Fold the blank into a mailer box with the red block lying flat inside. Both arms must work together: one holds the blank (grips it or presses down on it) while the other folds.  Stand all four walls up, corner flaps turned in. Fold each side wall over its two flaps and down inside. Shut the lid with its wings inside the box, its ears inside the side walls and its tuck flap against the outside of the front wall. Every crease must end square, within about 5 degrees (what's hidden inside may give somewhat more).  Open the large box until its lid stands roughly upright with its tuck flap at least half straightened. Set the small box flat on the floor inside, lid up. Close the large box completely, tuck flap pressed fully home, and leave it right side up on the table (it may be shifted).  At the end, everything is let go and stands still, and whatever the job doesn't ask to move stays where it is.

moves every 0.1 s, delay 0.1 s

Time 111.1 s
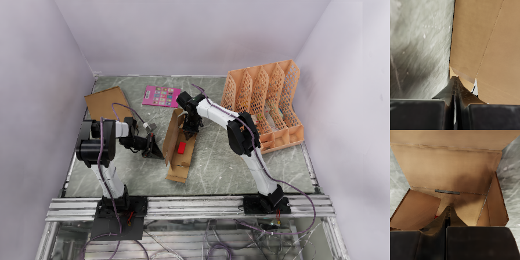C559 R499735381485599500598515485000 L474729348588548499548412504000

R507515496498500495500 L492500491503493501500
R507515496498500494500 L497501497503495501500
R507515496498500495500 L501502499503497501500
R507515496498500495500 L504503499502498501500
R507515496498500495500 L505502500502498501500
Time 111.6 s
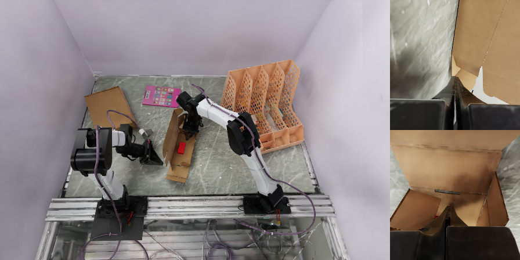C559 R499735381485599500598515485000 L473730343587548505548412506000

R507515496498500494500 L507502500
R507515496498500495500 L507502500
R507515496498500495500 L506501500
R507515496498500495500 L503500502
R507515496498500494500 L501500504503499501500
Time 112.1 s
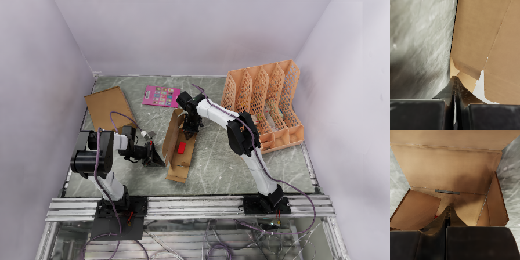C559 R499735381485599500598515485000 L476731341588548505548412507000

R507515496498500495500 L499500504
R507515496498500495500 L499500503
R507515496498500495500 L499500502
R507515495498500494500 L499500502
R507515496498500495500 L499500502
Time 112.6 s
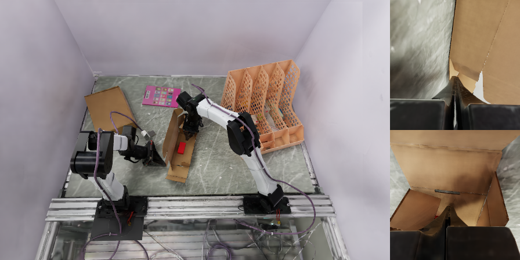C559 R499735381485599500598515485000 L477730342588548506548412506000

R507515496498500495500
R507515496498500495500 L499502500
R507515496498500495500 L499502500
R507515496498500495500 L499502500
R507515496498500494500
